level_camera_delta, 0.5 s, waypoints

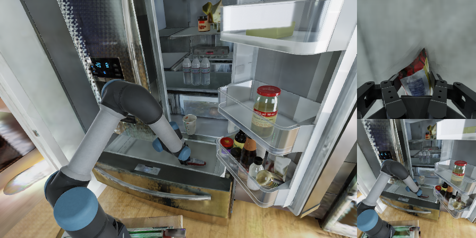R -23 870 820, 27 96 -9, 33 0 94, 47. Camera 968, -5 54 84, 100 9 0

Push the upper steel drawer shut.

R499505499500501501530
